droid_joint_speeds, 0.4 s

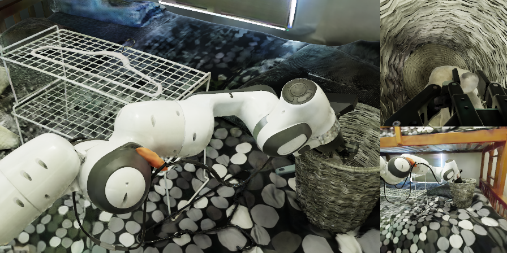R joints 22 69 -27 -43 34 143 138, 924 169 190, 57 12 -81, 56 -78 27, 28. Camera 263 -499 968, 27 74 -62, 94 -34 0

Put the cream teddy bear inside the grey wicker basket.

[-0.02, 0.07, -0.01, 0.10, -0.03, -0.04, 0.04, 1.00]
